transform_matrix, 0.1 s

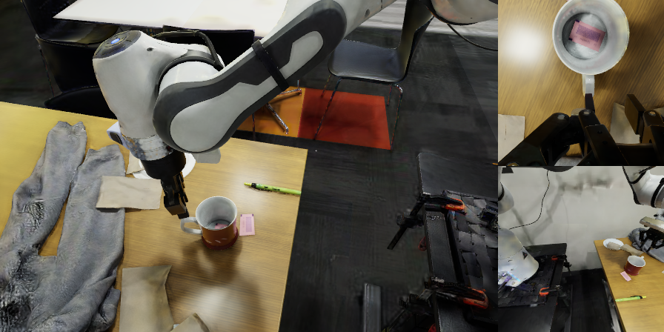R 702 67 150, -12 0 -99, -43 90 5, 36. Camera 471 423 683, 17 -67 -72, -97 -25 0
matrix: -0.893 -0.434 -0.118 0.702 -0.437 0.900 0.003 0.067 0.105 0.054 -0.993 0.150; gripper: 0.036

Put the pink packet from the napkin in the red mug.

matrix: -0.887 -0.453 -0.085 0.713 -0.453 0.891 -0.018 0.069 0.084 0.022 -0.996 0.150
